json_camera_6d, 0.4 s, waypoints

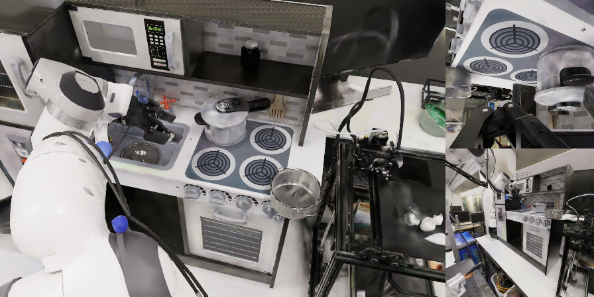R -119 -50 949, 73 27 63, -31 -70 65, 68. Camera 1294, 0 -69 -73
{"arm": {"position": [-0.119, -0.050, 0.949], "rotation": [-0.615, 0.665, 0.424, -0.306, -0.697, 0.648], "gripper": 0.068}}

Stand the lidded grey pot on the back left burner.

{"done": true}
